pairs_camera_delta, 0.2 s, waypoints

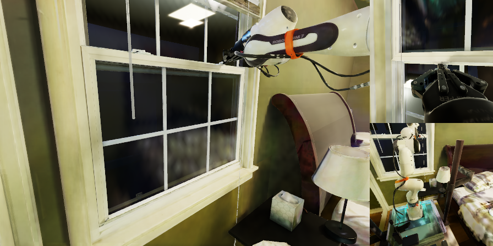R 197 -303 881, -41 15 90, -90 8 -42, 0. Camera 684, 1 -98 -20

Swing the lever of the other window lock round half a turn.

position x=-30 y=-4 z=-13 rotation rx=+0.2 ry=+0.0 rz=+0.7
